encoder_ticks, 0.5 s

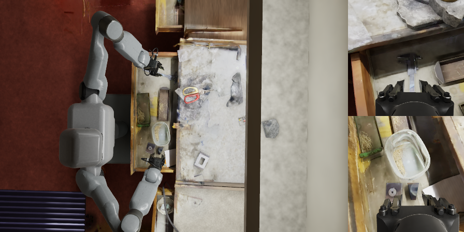R joints 72 52 -134 126 84 -20 -10, 325 -133 -25, 5 30 -95, 98 -21 -2, 46. L joints 85 36 -3 -124 -106 2 -9, 339 373 -37, 43 -12 -90, -27 -96 0, 35. Camera 373 82 2004, 2 1 -100, 100 2 2
2862,2638,522,3483,3008,1826,1930,46,3020,2457,2017,632,844,2068,1943,35

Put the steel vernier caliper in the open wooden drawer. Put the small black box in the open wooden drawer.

2974,2618,512,3507,3025,1794,1866,47,2902,2528,2080,589,812,2095,1996,35
